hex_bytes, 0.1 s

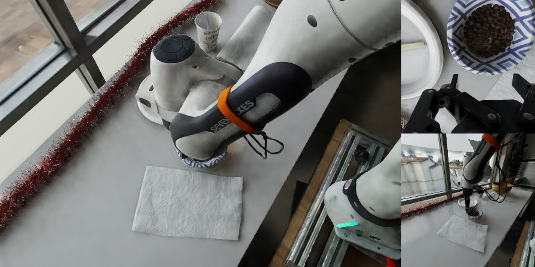R -61 666 310, -5 100 -1, 32 0 -95, 88. Camera 735, 0 90 44, 100 0 0

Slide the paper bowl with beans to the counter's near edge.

7EF81C80E80080C80A000
